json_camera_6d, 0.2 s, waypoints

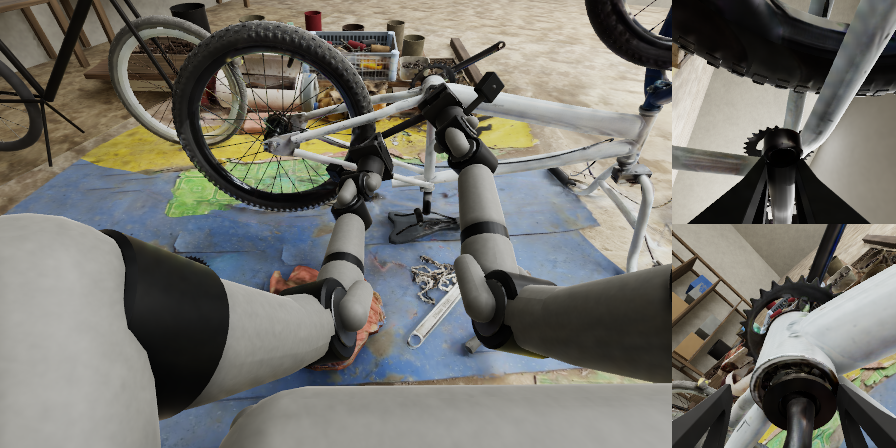R 230 -277 739, -2 -71 70, 73 46 49, 65. L 99 -197 772, 24 -78 57, -47 -61 -63, 16. Base. Camera 786, -1 -70 -72
{"right": {"position": [0.230, -0.277, 0.739], "rotation": [0.678, -0.528, -0.512, 0.735, 0.464, 0.494], "gripper": 0.065}, "left": {"position": [0.099, -0.197, 0.772], "rotation": [-0.846, 0.117, 0.520, -0.474, -0.612, -0.634], "gripper": 0.016}, "base": [0.000, 0.000, 0.000]}

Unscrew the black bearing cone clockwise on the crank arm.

{"right": {"position": [0.233, -0.272, 0.742], "rotation": [0.529, -0.608, -0.592, 0.848, 0.360, 0.388], "gripper": 0.066}, "left": {"position": [0.099, -0.197, 0.772], "rotation": [-0.847, 0.116, 0.519, -0.473, -0.612, -0.634], "gripper": 0.009}, "base": [0.000, 0.000, 0.000]}
